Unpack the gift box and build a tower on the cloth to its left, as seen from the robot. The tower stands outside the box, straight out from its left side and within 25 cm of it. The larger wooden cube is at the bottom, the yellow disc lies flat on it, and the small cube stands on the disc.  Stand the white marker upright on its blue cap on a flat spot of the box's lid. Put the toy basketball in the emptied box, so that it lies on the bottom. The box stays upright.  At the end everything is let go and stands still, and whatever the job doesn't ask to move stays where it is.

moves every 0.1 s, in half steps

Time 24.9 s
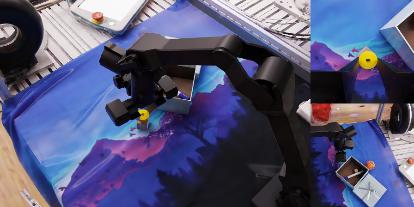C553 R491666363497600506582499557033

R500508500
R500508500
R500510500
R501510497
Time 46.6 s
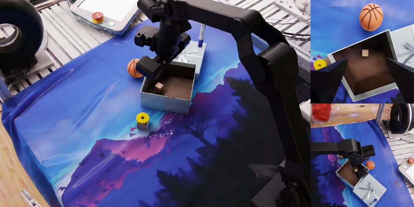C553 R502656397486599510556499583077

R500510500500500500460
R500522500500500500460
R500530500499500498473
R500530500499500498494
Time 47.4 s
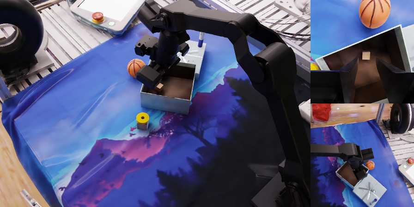C553 R502664397486599510556499583035

R500518500
R500520500
R500518500
R500516500
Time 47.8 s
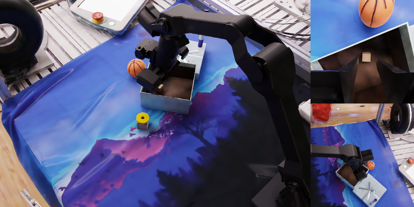C553 R502667397486599510556499583035

R500516500
R500514500
R500514500
R500512500
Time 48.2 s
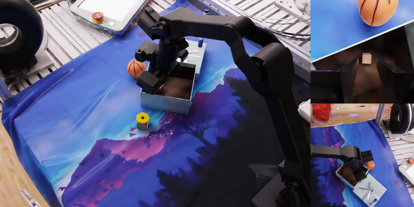C553 R502670397486599510556499583035

R502510499
R502510499
R500512500
R499510498
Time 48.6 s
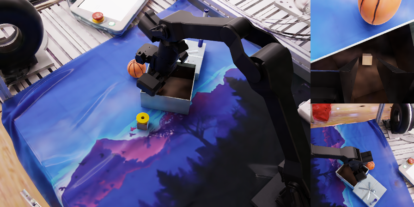C553 R502672397486599510556499583035

R502512499
R500510500
R500510500
R500512500
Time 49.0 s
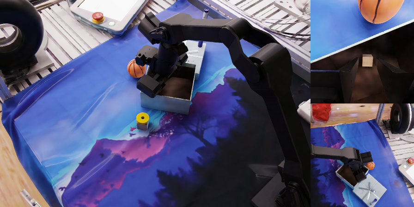C553 R502674397486599510556499583035

R502512499
R502510499
R500508500
hold
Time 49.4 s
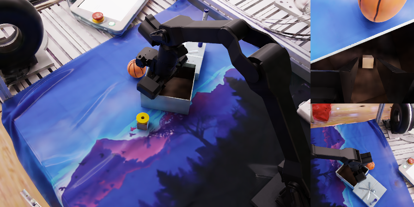C553 R502675397486599510556500583035

hold
hold
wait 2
R500500500500500500476
R500500500500500500476
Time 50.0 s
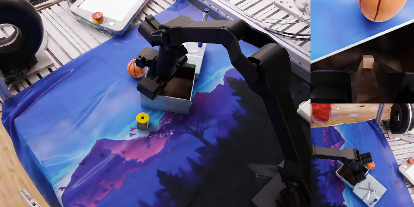C553 R502675397486599510556500583019

R499500498500500500490
R500500500500500500495
R501500502500500500495
R500500500500500500495
R499488498500500500505
R500478500
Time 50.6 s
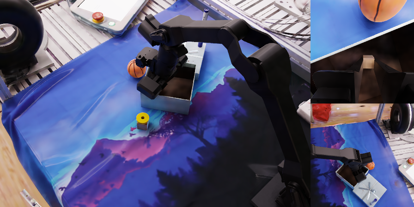C553 R502674397486599510556500583016

R500472500
R501472502
R500472500
R500474500
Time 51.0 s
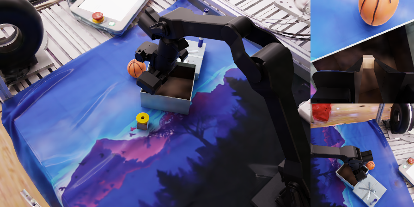C553 R502669397486599510556500583016

R500472500
R500472500
R502472499
R502474499
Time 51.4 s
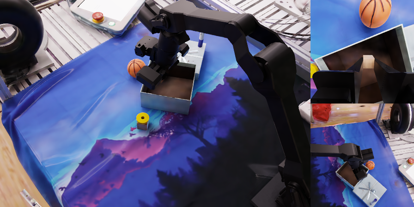C553 R502664397486599510556500583016

R502472499
R502472499
R503472501
R504474500
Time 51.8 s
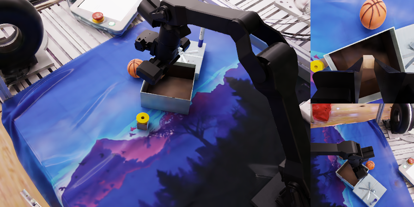C553 R502659397486599510556500583016

R505474497
R504472500
R503482498
R502492499
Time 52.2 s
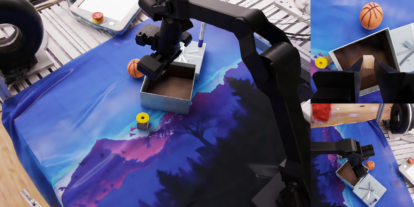C553 R503654396486599510556500583016

hold
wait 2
R488500482500494500500
R464502433500480500500
R440504377500464500500
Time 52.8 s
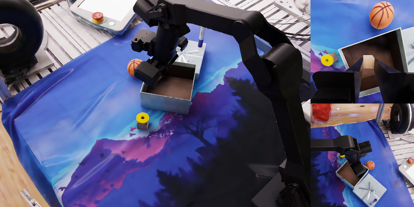C553 R499655388486599508548499588016

R438508345500454500500
R456508350500456500500
R476506396500470500500
R493502457500488500500
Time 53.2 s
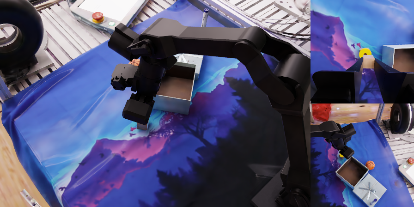C553 R490656363484599504525500597016

R500500493
hold
hold
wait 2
R500508500
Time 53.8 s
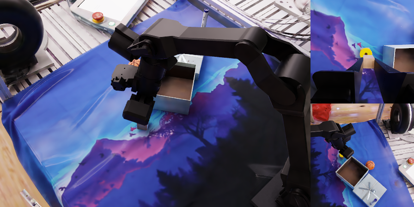C553 R491656363484599505525500597016

R500516500
R501518502
R501518502
R500514500
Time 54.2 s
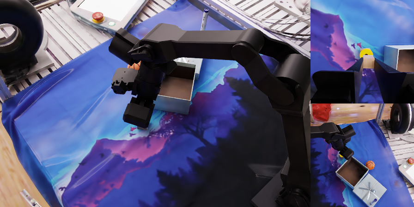C553 R491659363484599505524500597016

R501516497
R502512499
R501512502
R500510500
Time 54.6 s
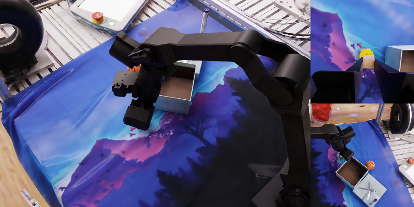C553 R491661363484599505524500597016

R500512500
R500512500
R502510499
R502510499
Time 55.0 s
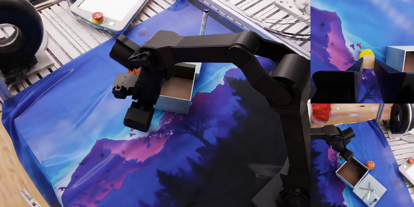C553 R491663363484599505524500597016

R503510501
R500510500
R499508498
R500508500
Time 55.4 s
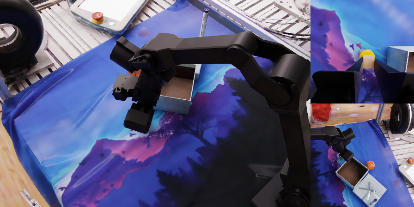C553 R491665363484599505524500597016

R502510499
R502510499
R502506499
hold
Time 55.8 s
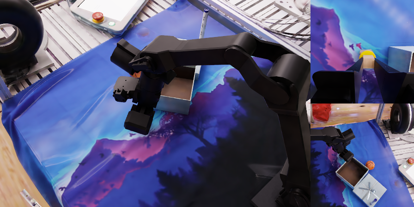C553 R491666363484599505524500597016

hold
hold
R498500501500500500528
R500500500500500500528
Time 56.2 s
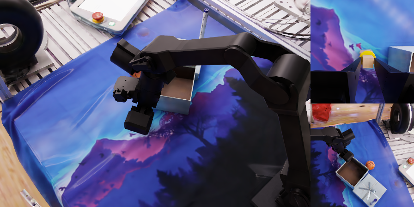C553 R491666363484599505524500597025

R500496500500500500518
R502492499
R500484500
R498476501
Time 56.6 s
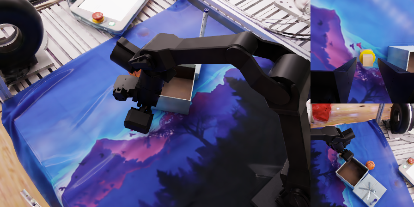C553 R491664363484599504524500597042

R498474501
R501474502
R500476500
R500476500
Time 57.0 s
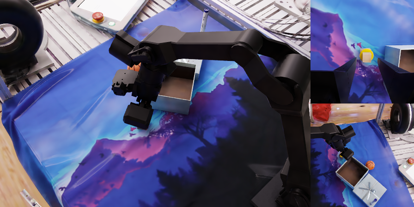C553 R491659363484599504524500597042

R500476500
R500476500
R498484501
R498492501
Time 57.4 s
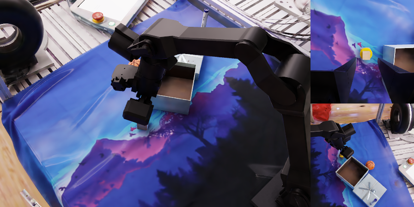C553 R491655363484599505524500597042

hold
hold
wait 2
R497502509501502502500
R483500540502506506500
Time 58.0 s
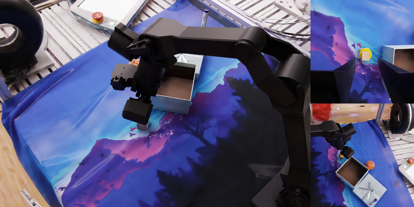C553 R490655365483598505525500597042

R469500577503510512500
R463502612504514517500
R464504635507516519500
R472508649509518521500
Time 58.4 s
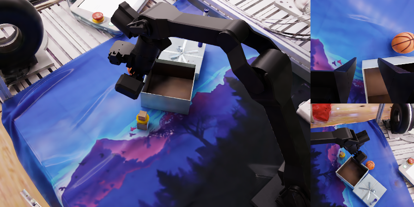C553 R483657388473596510535500594042

R483510644509516518500
R498512630508514516500
R505508604509512513500
R505508563505508508500
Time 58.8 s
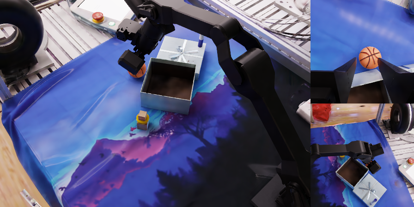C553 R483659411465592519544499590042

R503502527
R499498503
hold
hold
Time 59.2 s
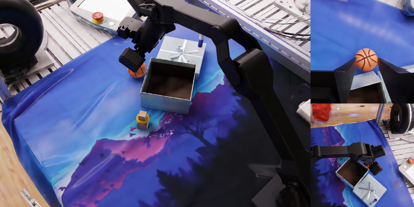C553 R483660413464591519545499589042

hold
hold
R501510502499500498540
R501518502496500498540
R497516499496500498529
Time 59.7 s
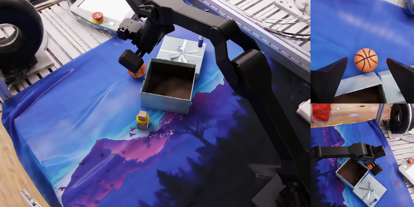C553 R483662413465592518545499590082

R500516500498500497507
R500514500
R500514500
R500514500
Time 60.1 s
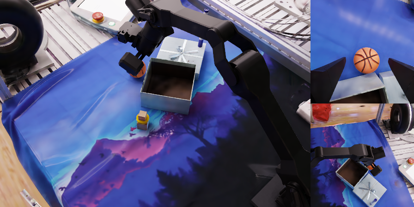C553 R483664413466592518545499589086

R500514500
R500514500
R500512500
R499508498
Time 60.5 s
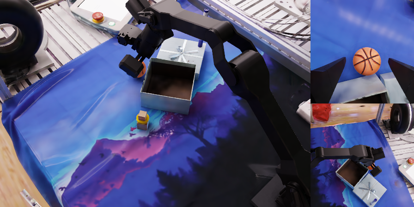C553 R483667413466592518545499589086

R500508500
R500510500
R500510500
R500510500
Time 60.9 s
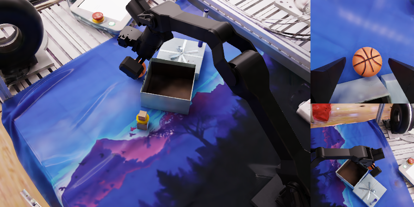C553 R483668413466592518545499589086

R501508502
R500508500
R502510499
R500510500
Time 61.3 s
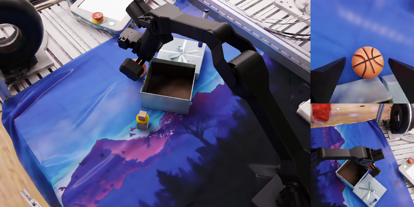C553 R483670413466592518545499589086

R500510500
R500508500
R500508500
hold
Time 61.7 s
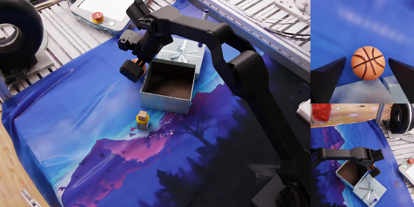C553 R483671413466592518545499589086

hold
hold
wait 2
R500500500499500498463
R500500500497500499463
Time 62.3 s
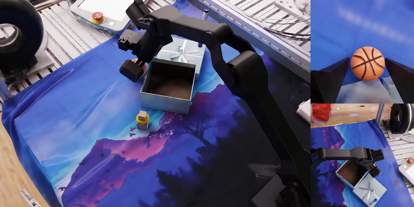C553 R483671413466592517545499589061

R500500500500498500478
hold
hold
hold
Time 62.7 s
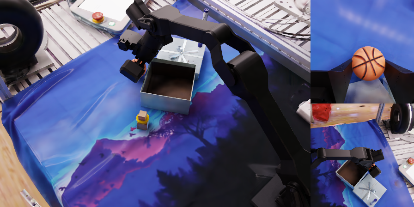C553 R483671413466592517544499590050

hold
hold
R500486500
R501478497
R499472498
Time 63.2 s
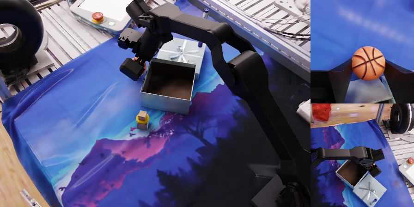C553 R483669413466593517544500590050

R500470500
R500470500501502502500
R500470500
R500472500502500503500
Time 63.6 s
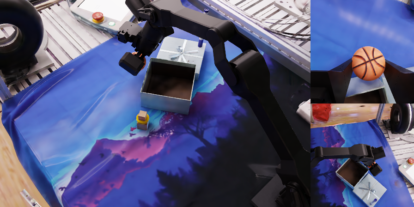C553 R483663413465592518544499590050

R500472500
R501474502504500502500
R500472500
R500470500505500504500
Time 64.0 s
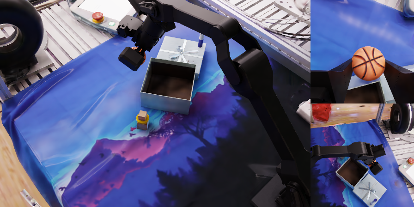C553 R483658413464591520544498590050

R500472500
R500472500505500504500
R499472498505500504500
R502472499503500505500
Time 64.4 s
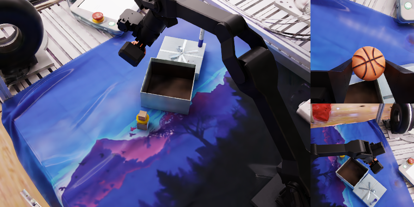C553 R483652413461589523544497590050

R500470500503500505500
R501484502
R501494502
hold
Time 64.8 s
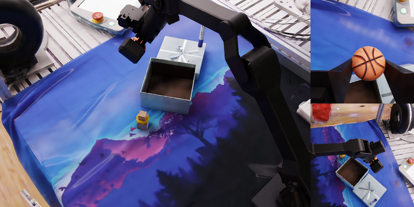C553 R483649413460588524544496590050

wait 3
R507502496500500496500
R524504482494498487500
R549508466489496476500
R573508451483494466500
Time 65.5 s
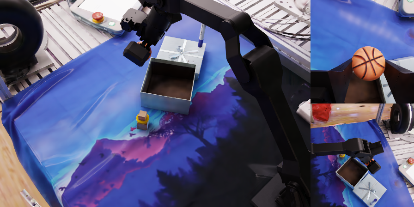C553 R489650408469594518542497591050

R586504442481492460500
R590498437480492458500
R581490441481492463500
R568488451482492469500
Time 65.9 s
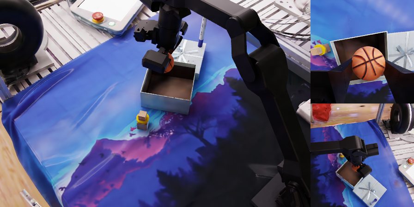C553 R506649396495600503537499593050

R543488467488494482500
R518494488497498492500
R504500500
hold
